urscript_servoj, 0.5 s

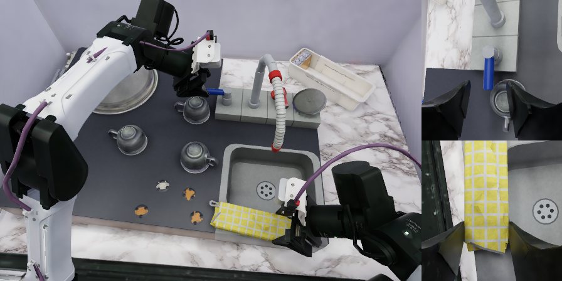R joints 23 47 28 -34 -40 -40, 149 -140 110, 16 78 -61, 98 -21 -1, 57. L joints -21 127 123 -48 45 62, 478 21 197, 14 -81 -57, -96 3 -27, 48. Camera 3 1 695, 52 1 -85, 1 -100 0
servoj([0.4073, 0.8186, 0.4967, -0.5951, -0.7024, -0.6990]) # right
rq_move(88) # right
servoj([-0.3618, 2.2172, 2.1396, -0.8362, 0.7905, 1.0884]) # left
rq_move(117) # left

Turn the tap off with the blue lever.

servoj([0.2914, 0.8502, 0.6976, -0.8076, -0.7785, -0.7838]) # right
rq_move(207) # right
rq_move(115) # left
